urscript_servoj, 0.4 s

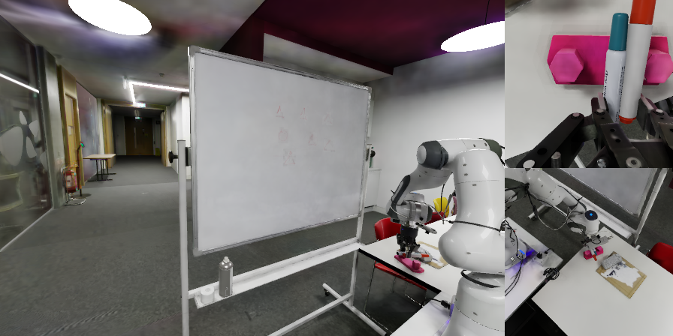R joints -35 22 -12 -131 11 152 -120, 353 -395 68, 1 2 -100, -90 44 0, 34. Camera -122 857 659, 86 -49 -14, -49 -87 3
servoj([-0.6160, 0.3755, -0.2113, -2.2865, 0.1937, 2.6444, -2.1031])
rq_move(158)

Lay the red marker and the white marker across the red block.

servoj([-0.5965, 0.3798, -0.2225, -2.2721, 0.1767, 2.6400, -2.0564])
rq_move(255)
